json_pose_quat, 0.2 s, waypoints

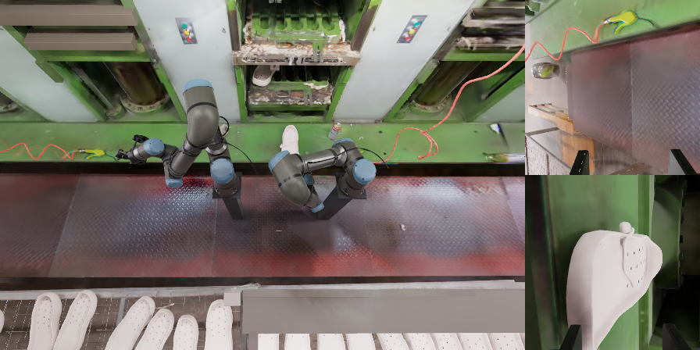R 245 -54 89, 93 -5 -38, 38 -2 93, 61. L 72 881 481, 8 77 -63, -1 -63 -78, 61. Camera -500 153 1663, 38 0 -92, 0 -100 0
{"right": {"position": [0.245, -0.054, 0.089], "rotation": [0.407, 0.602, 0.571, 0.382], "gripper": 0.061}, "left": {"position": [0.072, 0.881, 0.481], "rotation": [0.429, -0.902, 0.025, -0.034], "gripper": 0.061}}

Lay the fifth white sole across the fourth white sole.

{"right": {"position": [0.242, -0.053, 0.101], "rotation": [0.406, 0.603, 0.570, 0.382], "gripper": 0.062}, "left": {"position": [0.072, 0.881, 0.480], "rotation": [0.430, -0.902, 0.025, -0.034], "gripper": 0.062}}
